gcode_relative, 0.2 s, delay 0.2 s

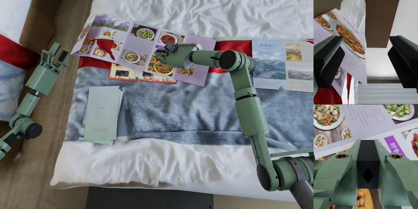R 719 -13 35, 43 63 -64, 82 -57 0, 0. L 717 396 40, 94 -35 4, -3 5 100, 47. Camera 302 -70 734, 27 7 -96, 7 -100 -6

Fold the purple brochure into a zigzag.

T2 G91 G1 X-6.5 Y-3.2 Z-12.7 A-3.0 B2.1 C-0.6 S48.3
